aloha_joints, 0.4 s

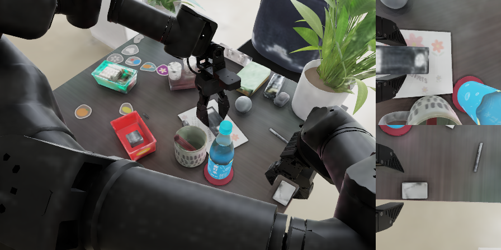R joints -123 -68 147 -104 -127 41 -26, 414 -376 85, 16 3 -99, 13 -99 -1, 56. L joints 97 176 69 -56 35 26 -55, 489 -68 34, -7 -24 -97, -96 29 0, 53. Camera -5 -427 790, 44 42 -79, 70 -72 0
[1.685, 3.075, 1.201, -0.975, 0.610, 0.454, -0.953, 0.49, -2.147, -1.182, 2.572, -1.813, -2.210, 0.713, -0.450, 0.52]

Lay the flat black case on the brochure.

[1.709, 3.093, 1.203, -0.930, 0.603, 0.431, -0.954, 0.11, -2.129, -1.156, 2.565, -1.774, -2.187, 0.706, -0.408, 0.53]
